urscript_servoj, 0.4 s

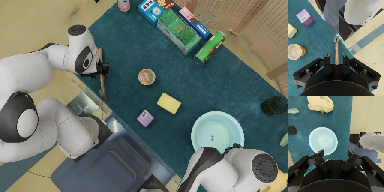R joints -1 -40 0 -153 0 112 44, 331 -256 317, -2 1 -100, -100 0 2, 85. L joints 1 -20 36 -167 6 135 112, 241 379 119, -14 -25 -96, -79 61 -4, 40. Camera 174 -7 1238, 14 14 -98, 71 -71 0
servoj([-0.0146, -0.6925, -0.0073, -2.6620, -0.0007, 1.9514, 0.7696]) # right
rq_move(0) # right
servoj([0.0128, -0.3449, 0.6345, -2.9073, 0.0991, 2.3587, 1.9624]) # left
rq_move(134) # left

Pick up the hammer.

servoj([-0.0662, -0.2106, 0.6897, -2.9558, -0.0095, 2.5387, 2.0447]) # left
rq_move(135) # left
